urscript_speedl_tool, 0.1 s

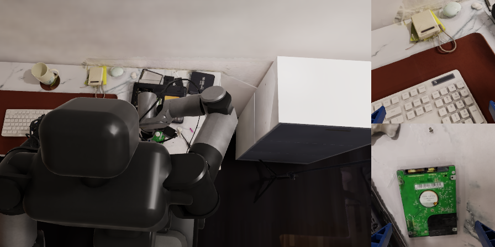R -146 1183 312, -1 100 0, -42 0 -91, 84. L -511 1078 319, 25 58 78, 94 5 -33, 102. Camera 1247, 0 96 28, 100 0 0

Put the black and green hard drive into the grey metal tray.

speedl(in_tool([-0.001, 0.005, 0.004, -0.02, 0.05, -0.03]), a=5) # right
rq_move(47) # right
speedl(in_tool([0.000, 0.000, 0.000, 0.00, 0.00, 0.00]), a=5) # left
rq_move(0) # left
